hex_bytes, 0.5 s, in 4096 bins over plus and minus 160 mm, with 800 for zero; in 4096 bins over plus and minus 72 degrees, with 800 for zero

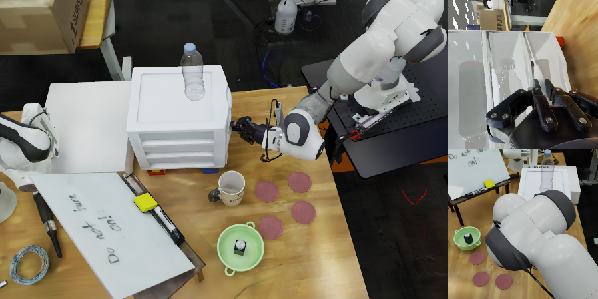R 28 1125 779, -83 27 48, 23 96 -14, 14. Camera 1255, 0 86 52, 100 0 0

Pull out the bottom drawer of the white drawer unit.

A9492A433800800800FFF
